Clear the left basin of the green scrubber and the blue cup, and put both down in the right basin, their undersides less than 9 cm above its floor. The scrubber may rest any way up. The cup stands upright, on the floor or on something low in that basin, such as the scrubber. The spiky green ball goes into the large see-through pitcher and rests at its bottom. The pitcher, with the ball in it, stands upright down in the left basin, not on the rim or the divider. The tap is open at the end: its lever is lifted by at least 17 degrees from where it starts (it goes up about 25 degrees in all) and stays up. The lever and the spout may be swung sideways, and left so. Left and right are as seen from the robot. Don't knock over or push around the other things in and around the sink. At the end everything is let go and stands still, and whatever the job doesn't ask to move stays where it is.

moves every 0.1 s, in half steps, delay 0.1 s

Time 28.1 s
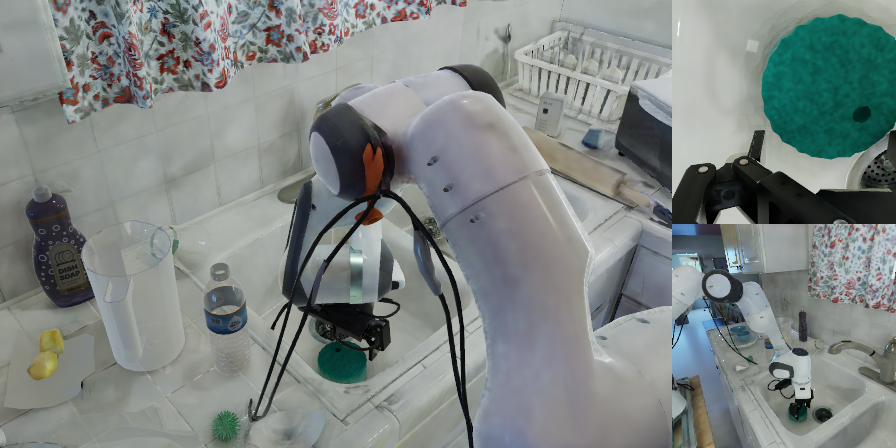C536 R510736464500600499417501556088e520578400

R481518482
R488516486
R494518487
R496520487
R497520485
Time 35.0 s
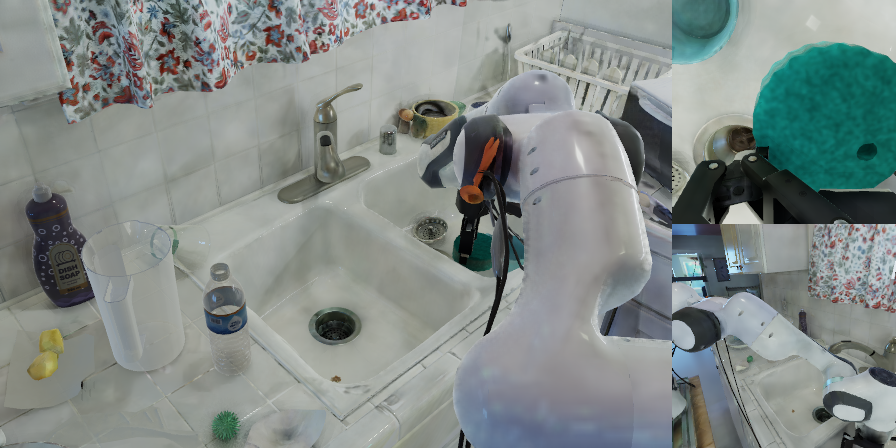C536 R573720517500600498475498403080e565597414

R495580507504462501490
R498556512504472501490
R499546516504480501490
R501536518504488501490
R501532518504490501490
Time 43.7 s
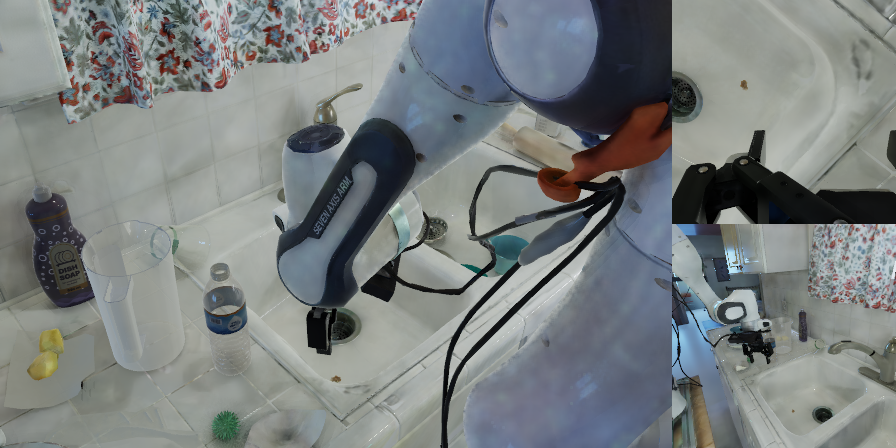C536 R497672414505599512480512403088e547526344

R469496437508506503500
R467496437508508503500
R460496430508508503500
R470496442508508503500
R466496443508508503500
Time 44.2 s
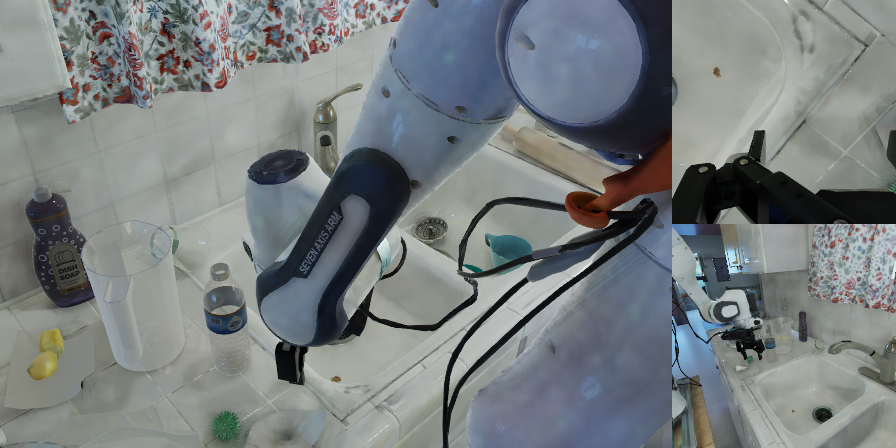C536 R488673402505599513479514403088e546526340

R464494443508508503500
R454494437508508503500
R465494449508508503500
R457488458506506501500
R449484466506506501500
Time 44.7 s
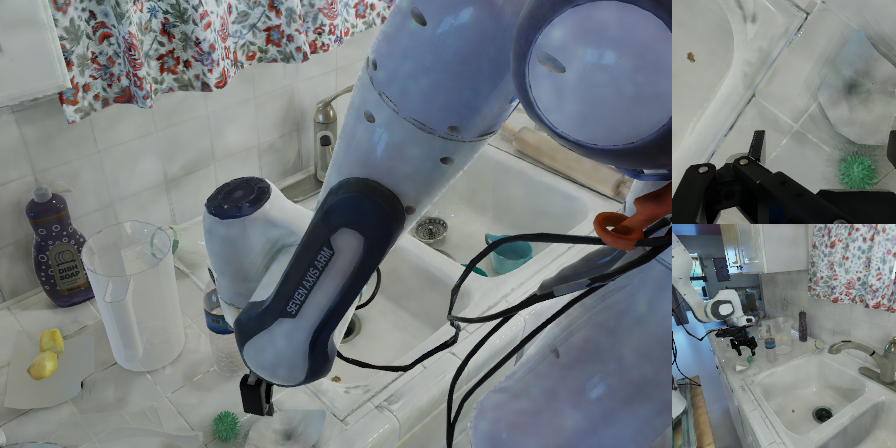C536 R479673390504599515478516404088e545526337

R440482471504506501500
R441484475502506500500
R451500481500506500500
R459512489500508500500
R469522492498508500500
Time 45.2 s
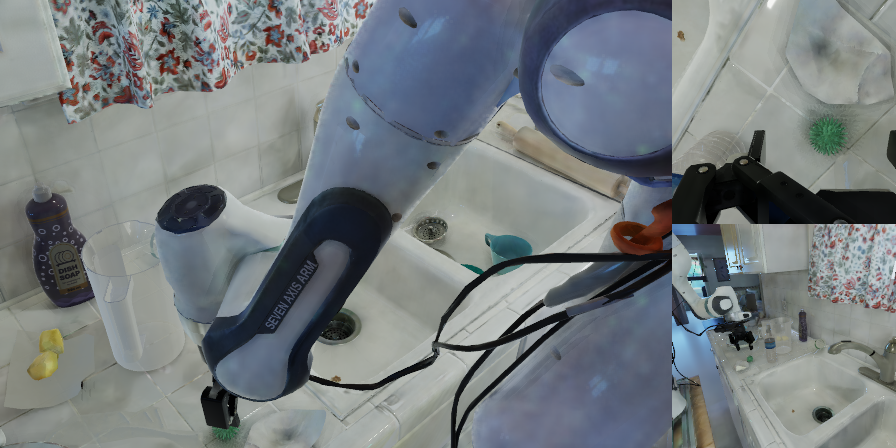C536 R469670386504598518478518404088e543526338

R472524495498508500500
R478522498498506500500
R480518498498506500500
R482516499498506500500
R484514501498506500500
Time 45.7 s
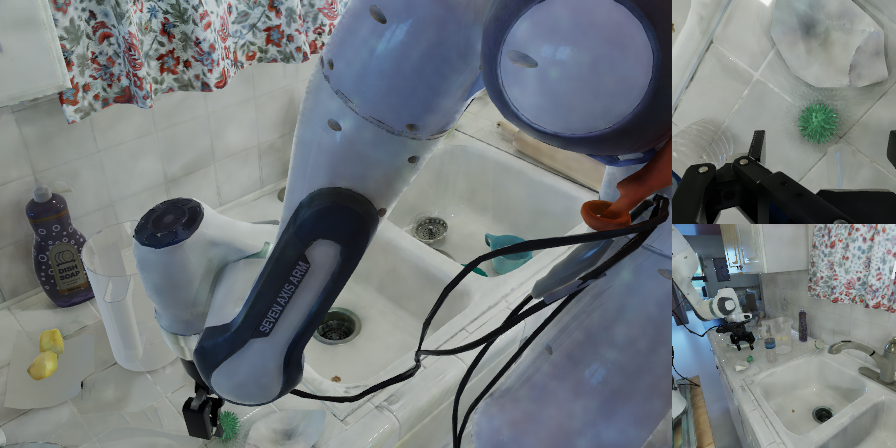C536 R464674384504598517478518404088e539528343

R484514501500506500500
R489510502500506500500
R496508501500506500500
R500504502500506500500
R502502502500506500500
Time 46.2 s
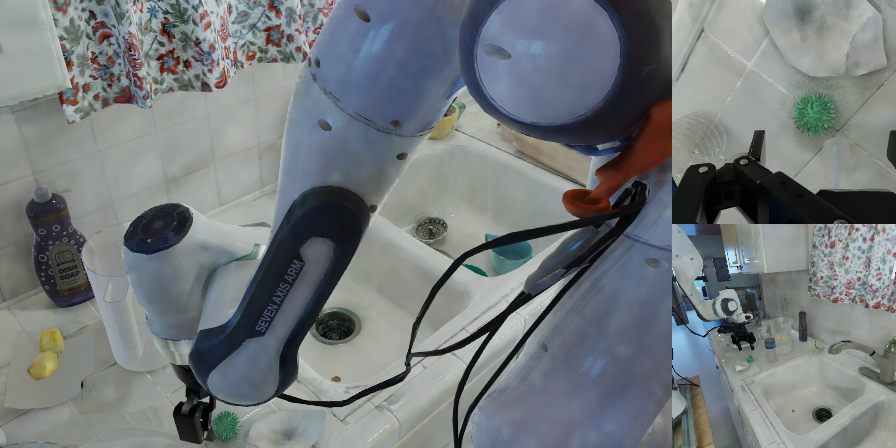C536 R462675384504599517478517404088e538529346

R504502503500506500500
R504502503500506500500
R504502503
hold
hold
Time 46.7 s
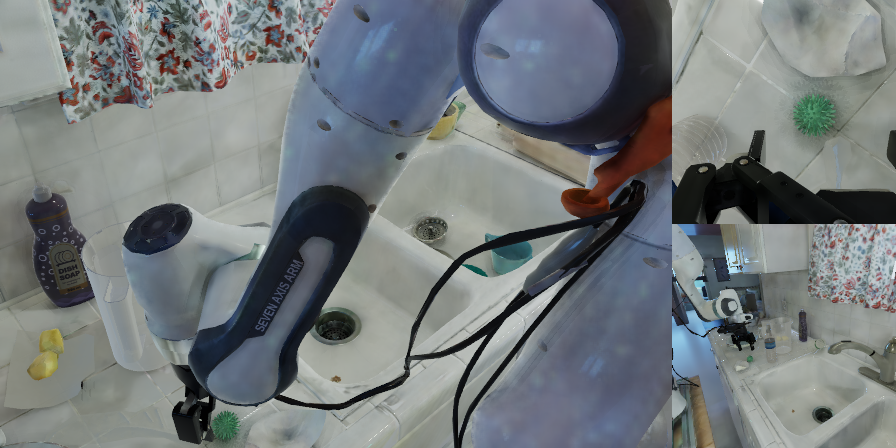C536 R462675384504599517475517405088e537529347

R501522504500500500474
R501540506500500500474
R501550506498500500476
R497548506496500501487
R491544504
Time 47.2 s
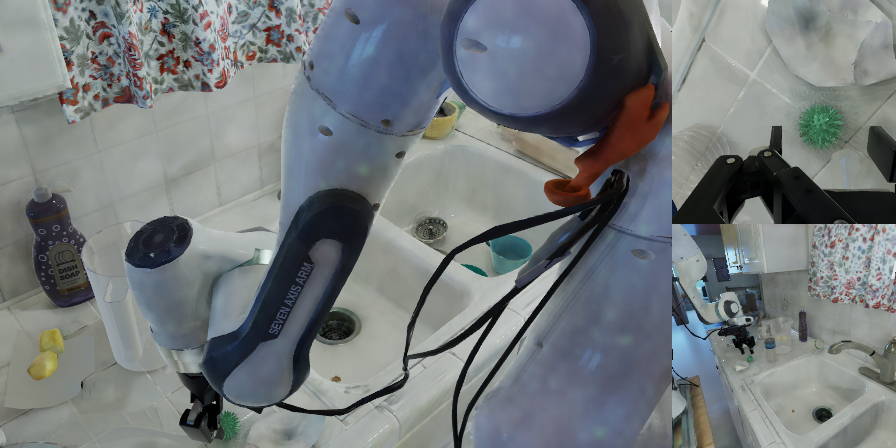C536 R464680385507598518476519405062e535530351

R489538504497500506500
R487532502497500506500
R490528500497500506500
R488524498497500506500
R488522498499498506500
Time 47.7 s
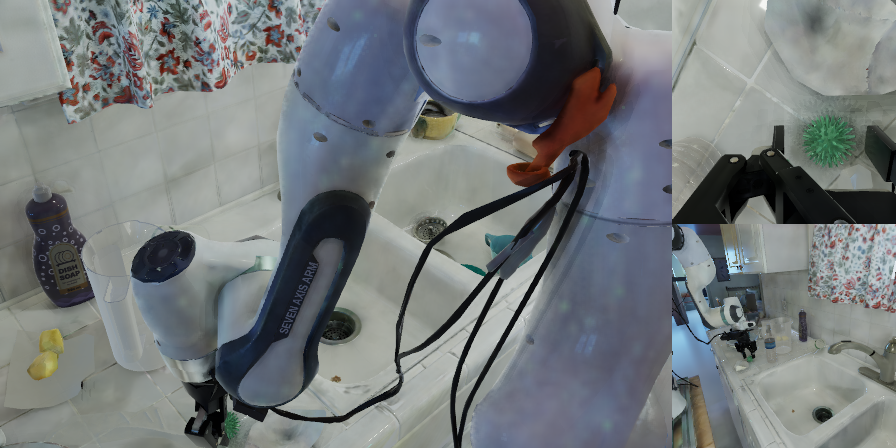C536 R464686387507598517475519405062e532533358

R489522496499498506500
R489520494497498506500
R489514492497498506500
R489508492497498506500
R491504494499498506500
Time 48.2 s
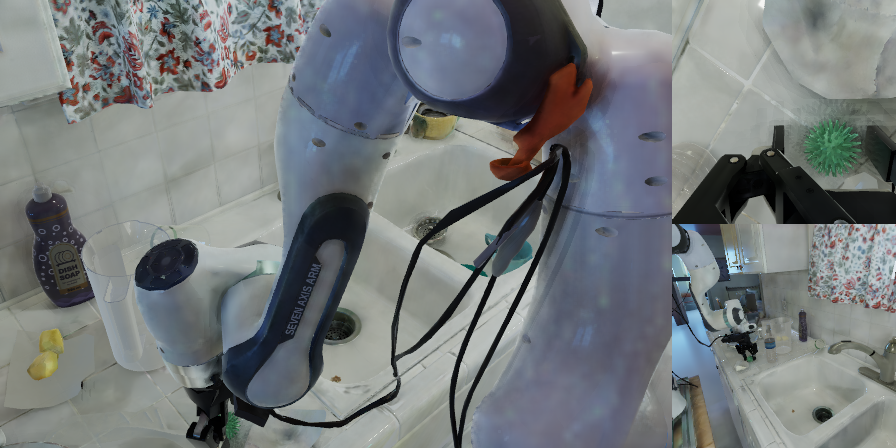C536 R464689387507598517475518405062e531535361

R491502494
R491502492499498506460
R495502493499500504460
R499502494500500502460
R503502496500500502460
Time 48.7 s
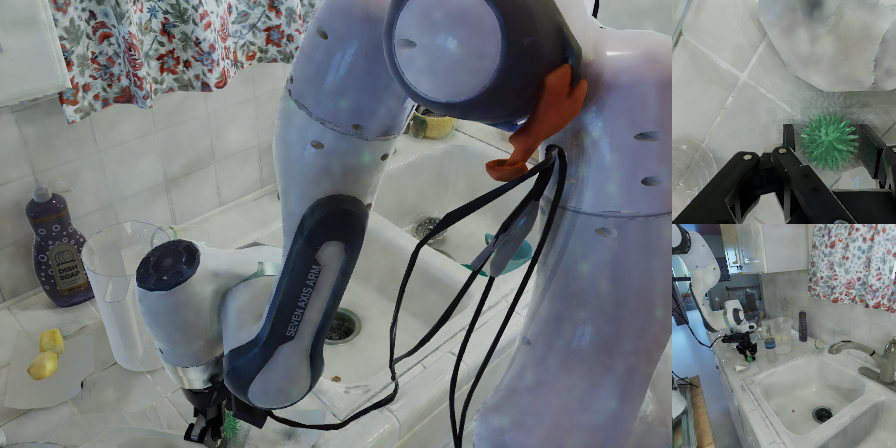C536 R462689387505598517475518405039e530535361

R505500497500500500462
R505500497498500500470
R505500497498500500470
R505500497498500500470
R505500497
R505500497
R505500497
R505500497
R505500497
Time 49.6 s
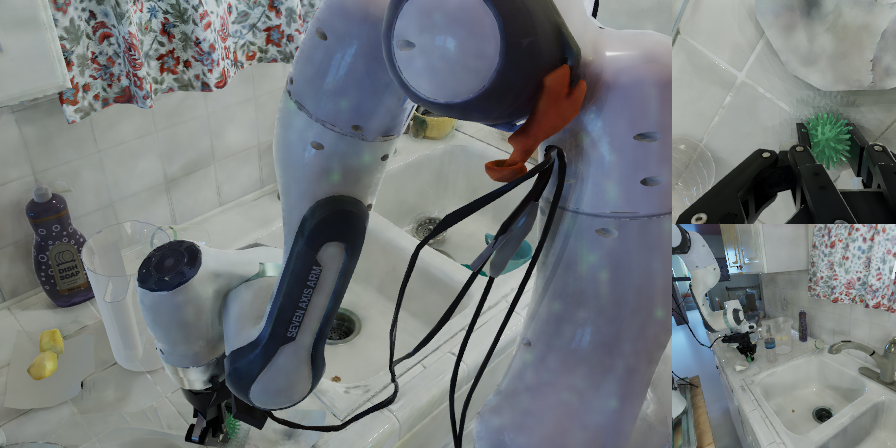C536 R462689387504598517475517405030e530535361

R505500497
R505500497
R504500499
hold
hold
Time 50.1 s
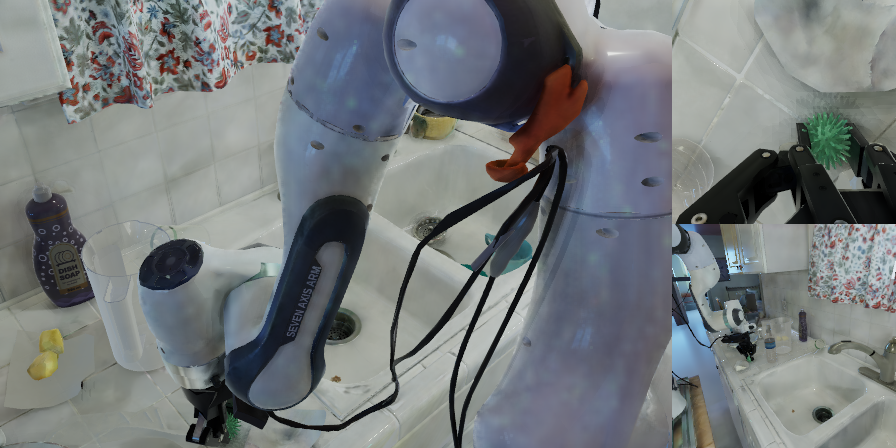C536 R463689387504599516475517405030e530535361

hold
hold
R493458495
R484414489502500502490
R453384491502498513490
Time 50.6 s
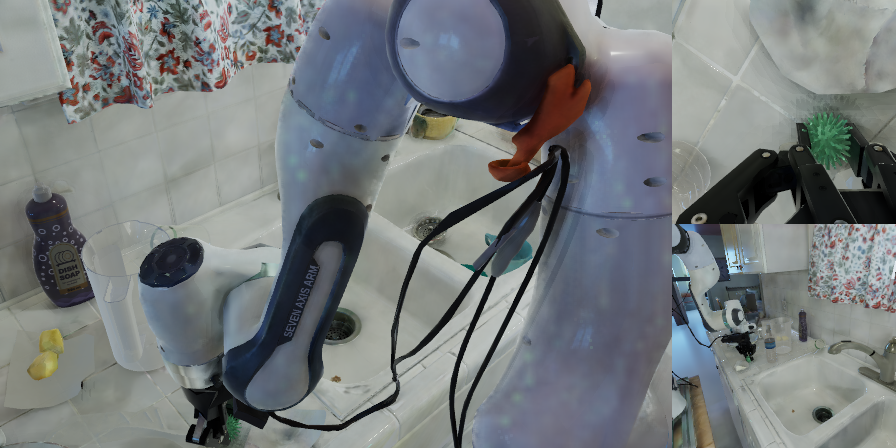C536 R462687384504599512474513404030e532533358

R426362503504496521490
R423354521506496525490
R425354533505496527490
R448352554504496525490
R466350565504496523490
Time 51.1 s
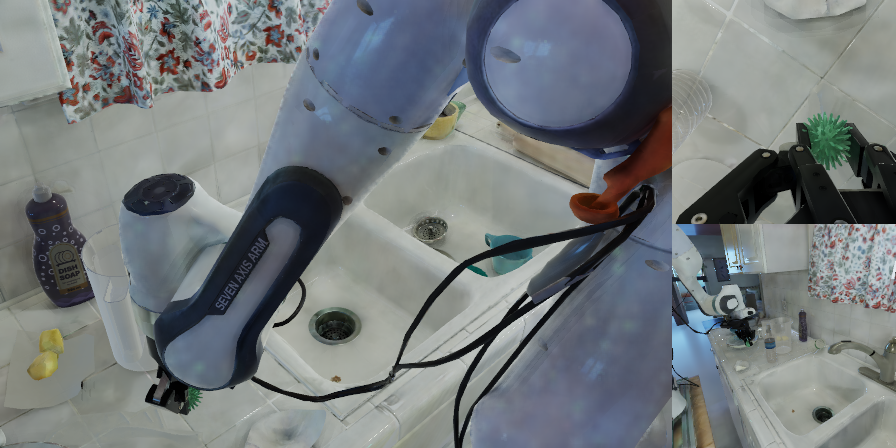C536 R450665386488599511473507404030e540528342

R481348572503496519490
R491346574501496516490
R489346573499496518490
R485348574498496520490
R467362583496496522490
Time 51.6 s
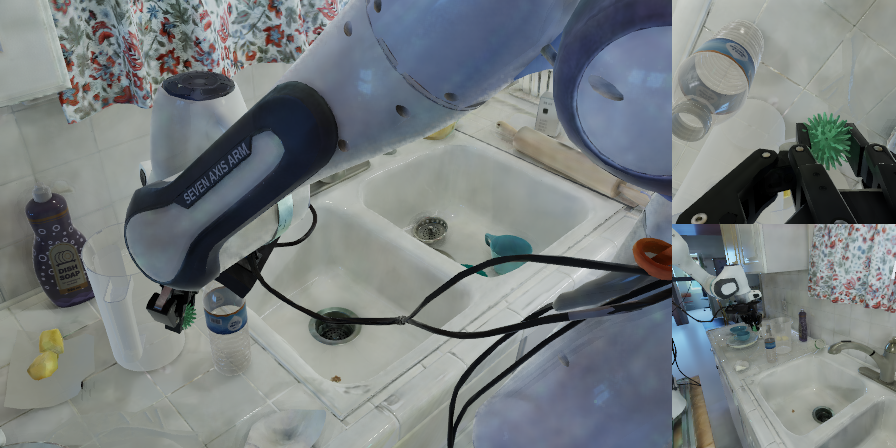C536 R450641401476596511473504404030e548525332

R451378591496496522490
R433416588495496515490
R420452583494496509490
R414480574493496503490
R424494559494496501490
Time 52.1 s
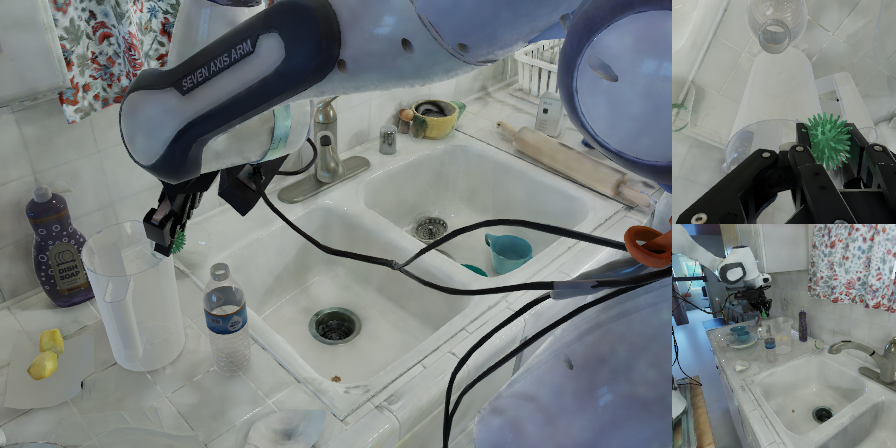C536 R443626415467594511473501404030e549526335

R433504555
R442506551
R447504547
R451500544
R456498541
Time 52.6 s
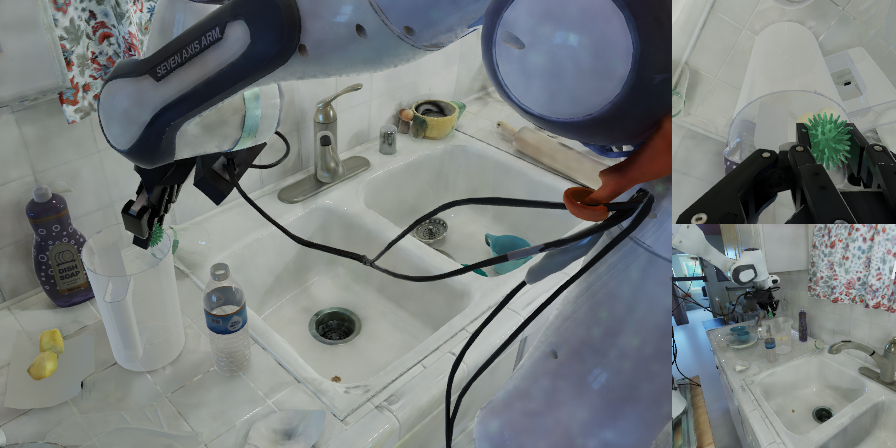C536 R435629421466594508475499403030e543527345

R461496536
R463494534
R466494532
R466494532
R466494530
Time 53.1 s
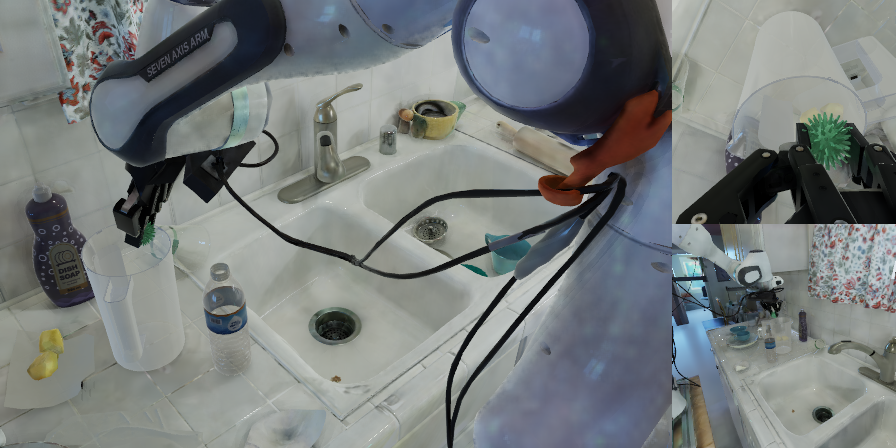C536 R432631423466594507476499403030e540528349

R471492527
R473490524
R478488522
R480488521
R480488519
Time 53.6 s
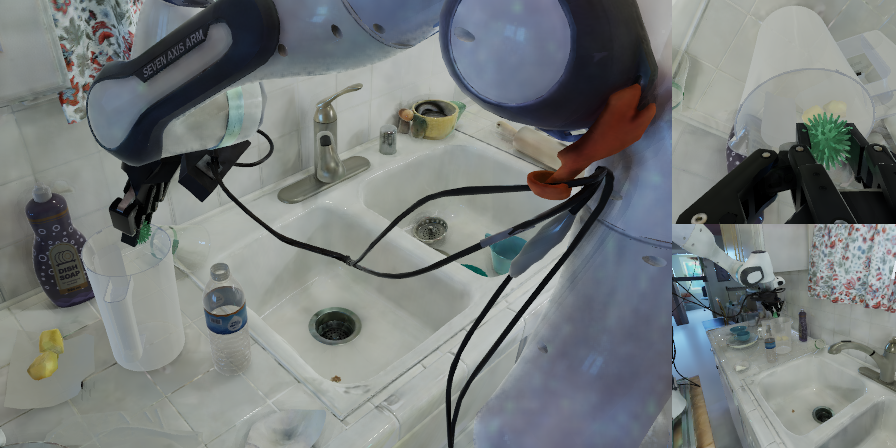C536 R431631425466594507476498403030e539529351

R482488519
R483490515
R488494508
R493498503
hold
